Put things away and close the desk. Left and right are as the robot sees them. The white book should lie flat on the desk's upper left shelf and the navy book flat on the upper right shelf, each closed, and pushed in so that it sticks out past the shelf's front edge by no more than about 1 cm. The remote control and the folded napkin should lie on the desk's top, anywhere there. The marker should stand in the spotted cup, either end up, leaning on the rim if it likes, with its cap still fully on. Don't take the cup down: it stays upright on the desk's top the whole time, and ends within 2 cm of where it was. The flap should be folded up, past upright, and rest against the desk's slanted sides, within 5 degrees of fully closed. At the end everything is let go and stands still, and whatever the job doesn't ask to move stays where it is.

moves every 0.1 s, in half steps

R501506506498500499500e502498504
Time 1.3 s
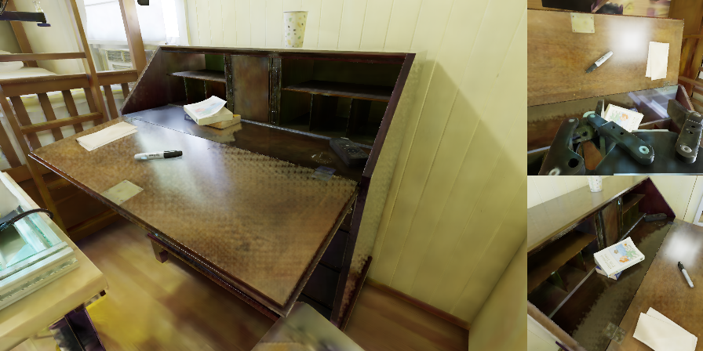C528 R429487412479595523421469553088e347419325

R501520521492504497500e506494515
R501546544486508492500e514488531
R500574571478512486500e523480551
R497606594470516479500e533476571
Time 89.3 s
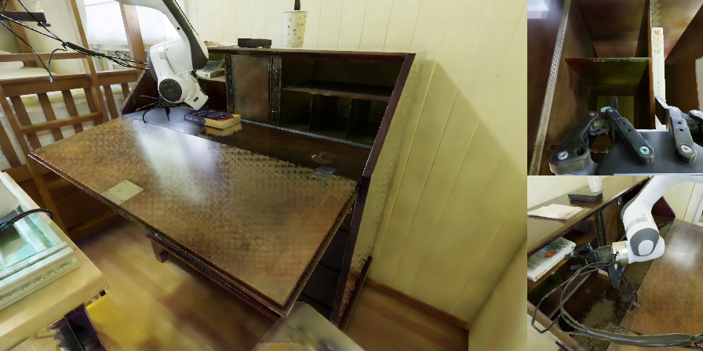C528 R428545540499509600500400509055e395449408

R500498497
hold
hold
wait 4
R498496470498500496500
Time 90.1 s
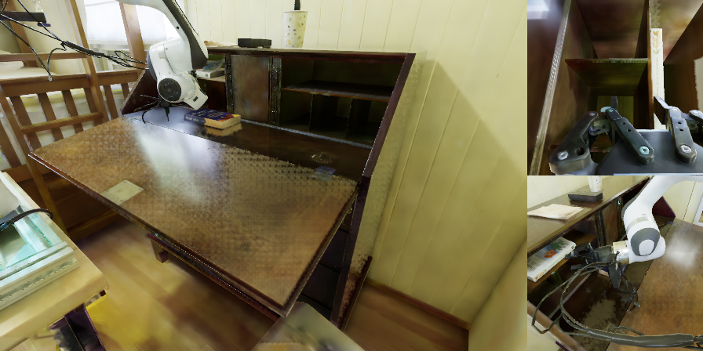C528 R427545540499510600500400510055e395447407

R493494441495498494500
R488490415490496490500
R486486423493496489500
R487486422482492484500
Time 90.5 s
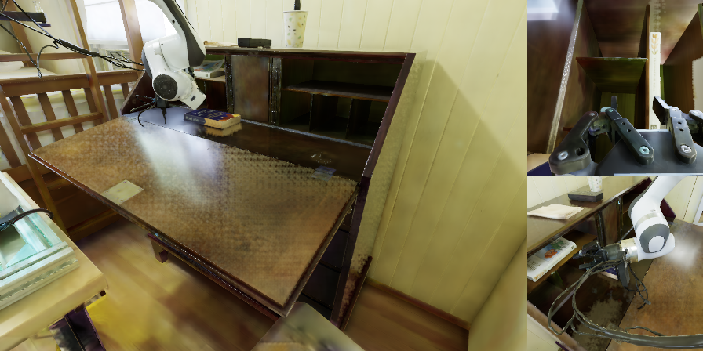C528 R427545531498514599498401514055e393442404

R486488423472488478500
R488490430461486475500
R492486438455486473500
R495486451454486474500
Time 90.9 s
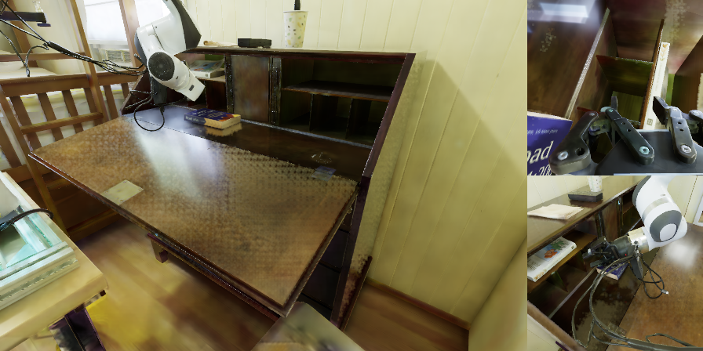C528 R427545521495532595484406531055e389435398

R494490459453486476500
R496494466452486477500
R499500472452488477500
R506502479453488476500
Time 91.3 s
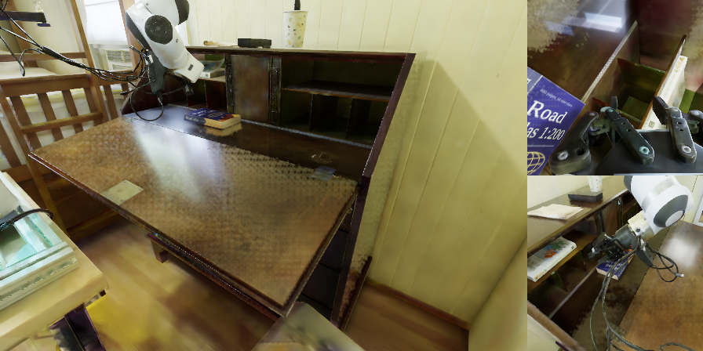C528 R426544515493553585472417549055e384430394

R511502486455488473500
R516504489458488472500
R521508493459488471500
R526512495462486468500
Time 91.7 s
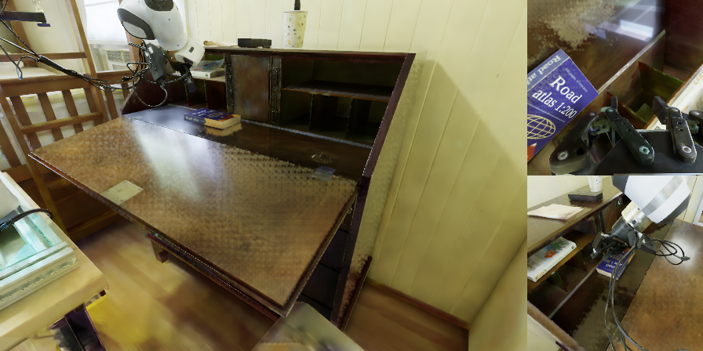C528 R428544511497573568455438564055e380429394

R529516495463484466500
R535524494467484464500
R539530495468482463500
R547538498471480459500
